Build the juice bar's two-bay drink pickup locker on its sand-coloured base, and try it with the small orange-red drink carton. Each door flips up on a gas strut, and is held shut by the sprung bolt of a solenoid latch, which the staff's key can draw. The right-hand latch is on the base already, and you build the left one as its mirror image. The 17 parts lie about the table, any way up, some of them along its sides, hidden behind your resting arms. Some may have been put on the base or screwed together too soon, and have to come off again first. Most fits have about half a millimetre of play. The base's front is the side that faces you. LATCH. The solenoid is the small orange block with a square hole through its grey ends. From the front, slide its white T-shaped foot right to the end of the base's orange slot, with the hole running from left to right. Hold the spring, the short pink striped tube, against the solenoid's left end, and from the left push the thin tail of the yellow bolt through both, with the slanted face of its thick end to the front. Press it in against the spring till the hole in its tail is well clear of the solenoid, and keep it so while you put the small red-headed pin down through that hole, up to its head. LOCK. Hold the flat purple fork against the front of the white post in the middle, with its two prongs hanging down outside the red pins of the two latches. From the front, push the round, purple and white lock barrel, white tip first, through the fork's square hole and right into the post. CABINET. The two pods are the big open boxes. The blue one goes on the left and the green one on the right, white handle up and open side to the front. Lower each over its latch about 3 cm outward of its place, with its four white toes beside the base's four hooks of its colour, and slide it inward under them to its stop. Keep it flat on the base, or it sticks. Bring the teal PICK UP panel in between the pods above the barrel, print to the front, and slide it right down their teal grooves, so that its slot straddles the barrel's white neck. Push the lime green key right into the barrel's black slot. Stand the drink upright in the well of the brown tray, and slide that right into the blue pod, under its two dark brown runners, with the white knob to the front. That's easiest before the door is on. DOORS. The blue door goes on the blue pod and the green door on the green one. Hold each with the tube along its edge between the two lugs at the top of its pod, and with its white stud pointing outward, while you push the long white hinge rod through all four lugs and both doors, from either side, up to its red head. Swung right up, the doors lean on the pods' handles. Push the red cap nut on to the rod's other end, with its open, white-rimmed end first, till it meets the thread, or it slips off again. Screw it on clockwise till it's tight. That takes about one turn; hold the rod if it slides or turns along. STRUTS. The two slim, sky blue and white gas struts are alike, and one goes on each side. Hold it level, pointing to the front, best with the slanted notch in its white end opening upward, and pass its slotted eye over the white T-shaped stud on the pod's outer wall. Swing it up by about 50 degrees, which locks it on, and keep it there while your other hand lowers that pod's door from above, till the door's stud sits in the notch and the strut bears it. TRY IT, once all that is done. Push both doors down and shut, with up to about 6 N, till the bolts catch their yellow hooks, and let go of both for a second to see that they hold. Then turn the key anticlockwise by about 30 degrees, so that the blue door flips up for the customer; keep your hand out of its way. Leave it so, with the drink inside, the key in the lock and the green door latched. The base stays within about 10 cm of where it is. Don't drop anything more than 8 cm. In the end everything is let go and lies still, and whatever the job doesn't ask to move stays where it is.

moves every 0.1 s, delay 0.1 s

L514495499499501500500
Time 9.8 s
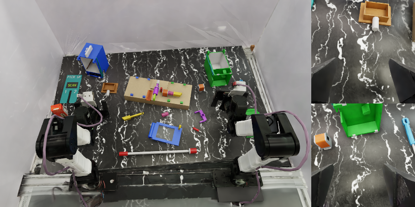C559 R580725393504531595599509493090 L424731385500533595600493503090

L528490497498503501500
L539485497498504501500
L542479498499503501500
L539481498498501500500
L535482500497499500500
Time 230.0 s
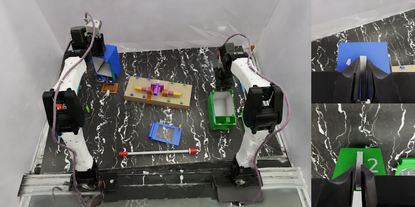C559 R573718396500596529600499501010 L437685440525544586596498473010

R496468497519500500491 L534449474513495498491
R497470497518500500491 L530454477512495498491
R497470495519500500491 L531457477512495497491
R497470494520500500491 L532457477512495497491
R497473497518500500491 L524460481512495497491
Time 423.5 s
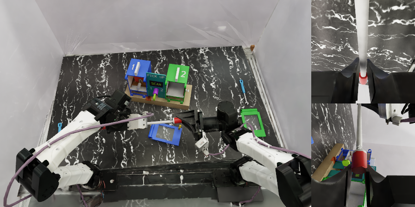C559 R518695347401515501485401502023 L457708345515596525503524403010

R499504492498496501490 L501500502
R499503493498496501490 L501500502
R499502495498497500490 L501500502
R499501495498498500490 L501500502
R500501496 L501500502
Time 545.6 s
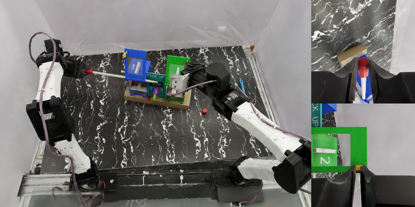C559 R525662389437521575507406533009 L415696411505583556517444581018

L512500496499502498500
L514500495499502498500
L516500495499502498500
L518500494499502498500
L519501493499502498500
L521502493499502497500
L521502493499502497500
L520502493499502497500
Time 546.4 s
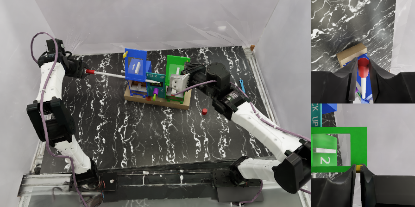C559 R525662389437522575507406533009 L417696410504583556518444581018

L520502493499502497500
L521502493499502497500
L521502493499502497500
L520502493498502498500
L520502493498501498500
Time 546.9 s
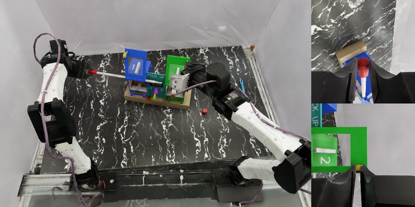C559 R525662389437522575507406533009 L420696410505582556518444581018

L520502493498501497500
L522502493498502497500
L523503492498502496500
L523503492499502496500
L525503492499502496500
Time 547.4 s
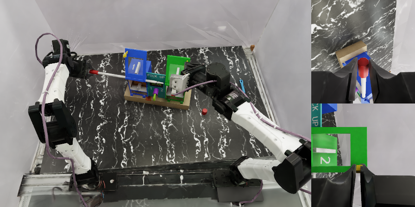C559 R525662389437522575507406533009 L422696409503583556518444581018

L521502493499502496500
L518502494498503496500
L515502495498502496500
L513502495498502497500
L513502495498502497500
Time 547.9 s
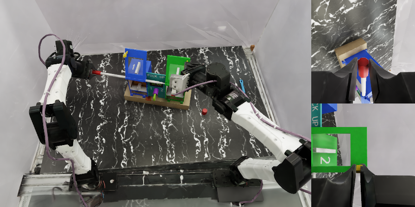C559 R525662389437522575507406533009 L424695409504583556518444581018

L513502495498502497500
L513502495498502497500
L512502495499502497500
L510502496499502497500
L508502496499502497500
L503501499
hold
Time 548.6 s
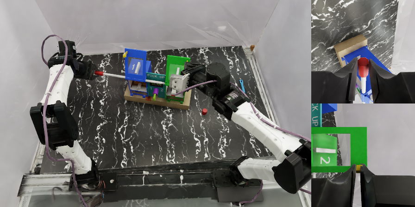C559 R525662389437522575507406533009 L428696408506583555517444581018

L498501499
L498501499
L498501499
L498501499
L496501500
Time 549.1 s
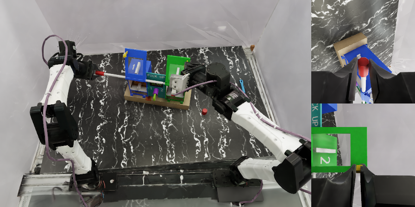C559 R525662389437522575507406533009 L429696408508583555517444581018

L495501500
L495501501
L495501501
L496501501
L499501500
L502501500
L504501499
L504501499
L506501498
L508500498
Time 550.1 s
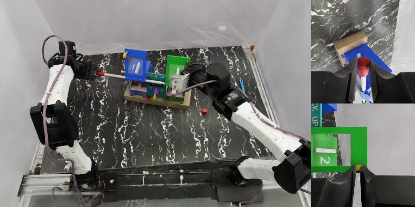C559 R525662389437522575507406533009 L429696407509583555517444581018

L510500498
L510500498
L508500499
L505500499
L504500499
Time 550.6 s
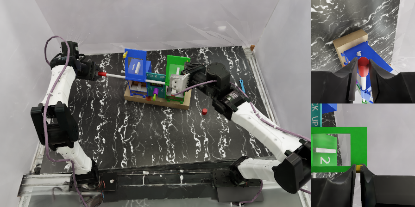C559 R525662389437522575507406533009 L431696407509583555517444581018

L503500499
L503500499
L503500500
L502500500
hold
hold
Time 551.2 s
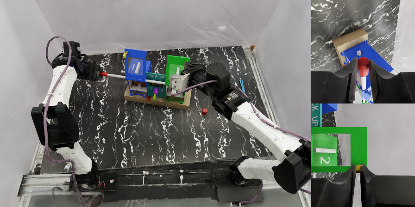C559 R525662389437522575507406533009 L433696407508583555517445581018

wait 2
L502500500
L506500499
L509500498
L512500498
L512500497
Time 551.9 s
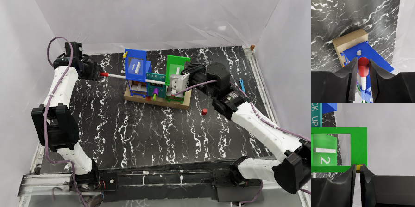C559 R525662389437522575507406533009 L434696406507583555517444581018

L512500497
L513500497
L513500497
L513500497
L514500497
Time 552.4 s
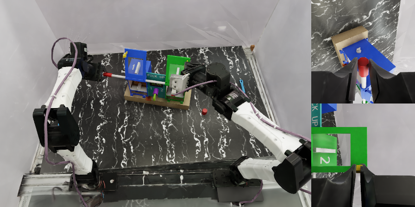C559 R525662389437522575507406533009 L438696405506583555517444581018

L515500497
L515500497
L514500497
L513500497
L511500497
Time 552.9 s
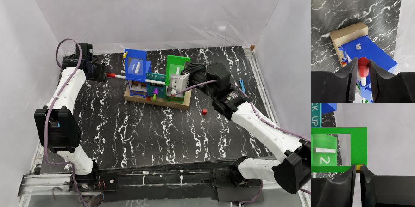C559 R525662389437522575507406533009 L443696405506583555517445581018

L511500497
L511500497
L511500498
L508500498
L505500499
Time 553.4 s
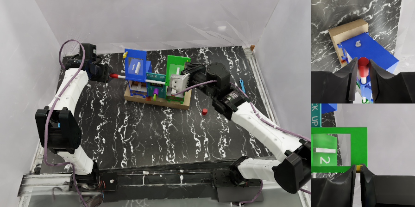C559 R525662389437522575507406533009 L445696404505583556517444581018

L504500499
L504500499
L504500499
L503500499
L503500499
L503500499
L503500499
L503500499
L502500499
L502500499
L502500499
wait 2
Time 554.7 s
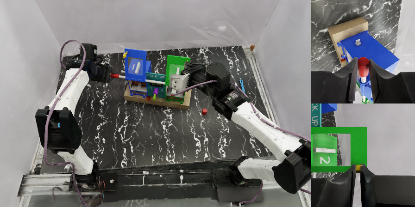C559 R525662389437522575507406533009 L446696404506583555517444581018

hold
L503500499
L505500499
L507500498
L509500498
L511500497
L512500497
L514500496
L517500496
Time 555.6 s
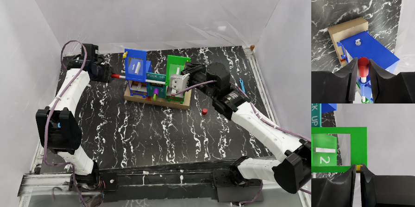C559 R525662389437522575507406533009 L447696404505583556517444581018

L517500496
L517500496500502498500
L516500496499503497500
L516500496499503497500
L516500496499503497500
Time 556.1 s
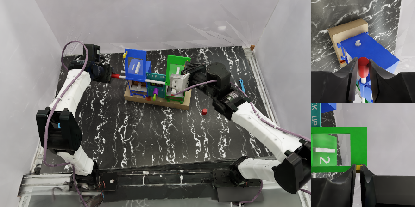C559 R525661389437522575507406533009 L447696404503583556517444581018

L516500496499503497500
L515500496499503497500
L514500497499503497500
L514500497499503497500
L514500497499503497500
L514500497499503497500
L514500497499503497500
L514500497499503497500
L514500497499503497500
L514500497499503497500
L514500497499503497500
L514500497499503497500
R500501500500500501527 L510500497499503497500
R500501500500500501527 L507500498499502498500
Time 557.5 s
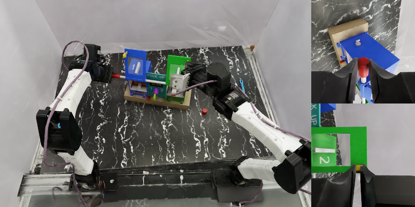C559 R525661389438521575507406533010 L447696403502583556517444581018

R500501500500500501525 L505500499500501499500
R501505500 L496500501
R502508499497501499500 L495500501
R502508499497501499500 L495500501
R507504495497501498500 L495500501
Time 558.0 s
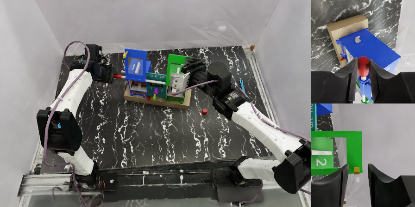C559 R524659389436518575509405531035 L450696403505583556517444581018

R510500490498501498500 L495500501
R512497487498501498500 L495500501
R510495487 L495500501
R510495489 L495500501
R509498491 L495500501
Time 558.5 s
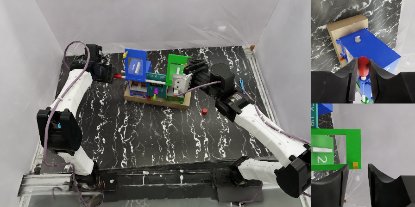C559 R526657386436518575509405531035 L450696403505583556517444581018

R509499491498501498500 L495500501
R510497491 L495500501
R510494491 L495500501
R510493491 L496500501
R509495493 L496500501
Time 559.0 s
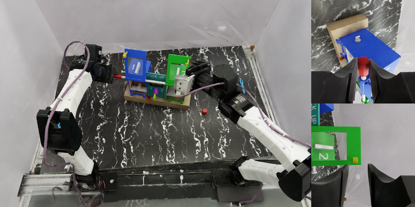C559 R528657384436519575508406532035 L450696403505583556517444581018

R508496495 L497500501
R507496497 L497500501
R506496497 L498500501
R506495498 L498499501
R505494498 L498500501
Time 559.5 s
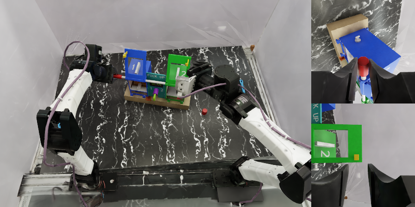C559 R529657383437521575508406533035 L450696403505583556517444581018

R503494498 L498500501
R501496499 L498500501
L498500501
hold
hold
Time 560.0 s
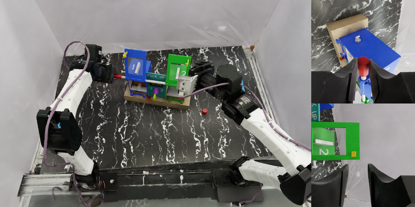C559 R530656382437521575508406533035 L450696403505583556517444581018

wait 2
L502500500
L504499499
L506500499
L505500499
L506499499
L508499498
L508500498
L508500498
L508500498
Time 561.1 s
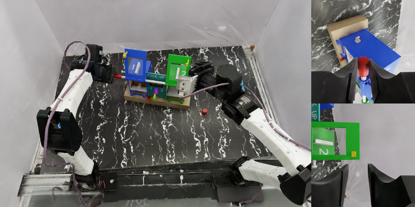C559 R530655382437521575508406532035 L450696403504583556517444581018

L508500498
L508500498
L507500498
L506500498
L505500498
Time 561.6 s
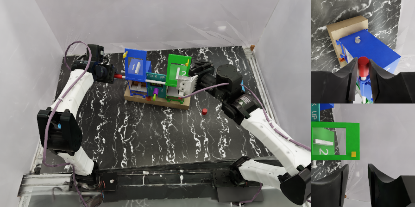C559 R530655382437521575508406532035 L450696403502583556517444581018

L504500499
L502500499
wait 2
L504500499
L506499498
L509500498499502499500
L511500497
L510499497
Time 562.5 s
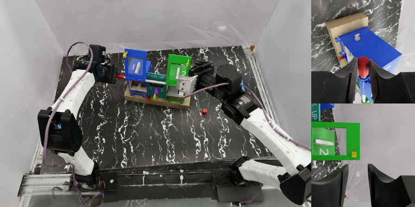C559 R530656383437521575508406533035 L452696402504583556517444581018

L510499497
L507499498
L504499498
L503499499
L504500499
L504499499
L504500499
L503499499
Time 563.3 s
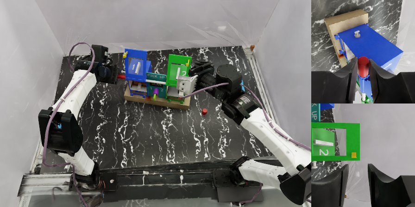C559 R530656383437521575508406532035 L454696402504583556517444581018

L503500499
L503499499
L503499499
L503499499
L503499499
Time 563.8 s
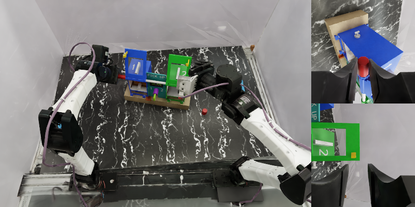C559 R530656383437521575508406532035 L454696402503583556517444581018

L503499499
R499501485 L503499499
R499501471 L503499499
R500502457499500501500 L503499499
R502509448496500501500 L503499499
R505520454493502499500 L503499500
R507533459487503501500 L503499499
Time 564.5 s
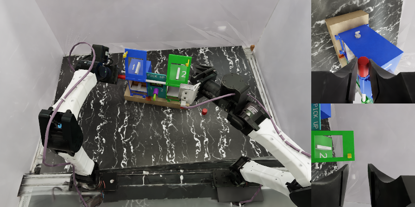C559 R529648370433513574511404526035 L454696402503583556517445582018

R508543461482504503500 L503499499
R508544468481504503500 L503500500
R509544475479504507465 L503500500
R510544482477505509465 L503499500
R509550488474504512477 L502500500
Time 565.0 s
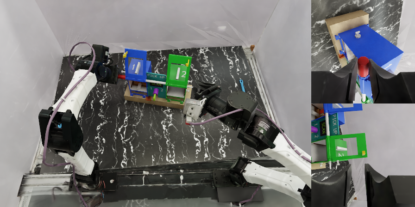C559 R530653356431515571521410539000 L454696402503583556517445582018

R506550490473502513500 L502500500
R504548494473501515500 L503499500
R503546496473500516500 L502500499
R501545496473498517500 L502500500
R499542496474497518500 L502500500
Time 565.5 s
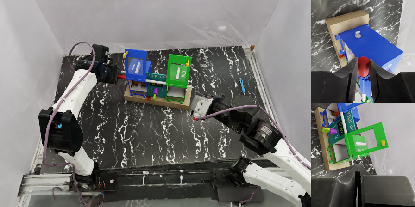C559 R533662355431519570536426556000 L454696402503583556517445582018

R497539497475496519500 L502499500
R495536497475495520500 L502500500
R495534497476495521500 L502500500
R494532497476495522500 L502500500
R493532496476495522500 L502500500
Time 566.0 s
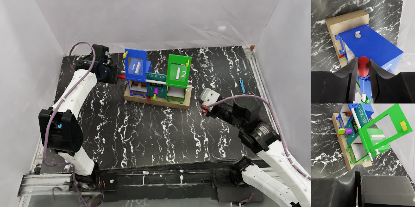C559 R535672357427521565550452572000 L454696402503583556517445582018

R493532497476495522500 L502500500
R494532497476495521500 L502499500
R495532498476495521500 L502500500
R495531498476495521500 L502500500
R495530497477495522500 L502500500
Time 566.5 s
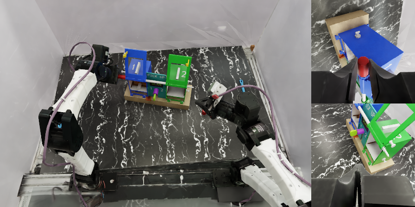C559 R536681359421518559557484581000 L454696402503583556517445582018

R496529497477496522500 L502500500
R497529497477496522500 L502500500
R497526499478496522500 L502500500
R497526500478496522500 L502499500
R498525502478496521500 L502500500
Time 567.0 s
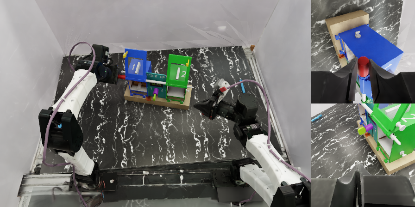C559 R536691362417512554555522580000 L454696402503583556517445582018

R498523503479497521500 L502500500
R499521508479497521500 L502500500
R499519510481497522500 L502499500
R500517518482498521500 L502500500
R500515523484498520500 L502500500
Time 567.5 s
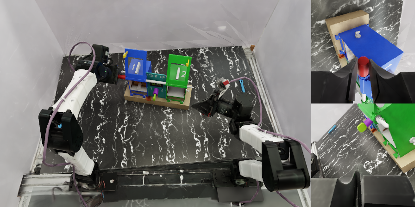C559 R537702369414507550545556569000 L454696402503583556517445582018

R500506527489498516500 L502500500
R499496533495498512500 L502500500
R499487536500499508500 L502500500
R500488535501499505500 L502500500
R500495530498499503500 L502500500
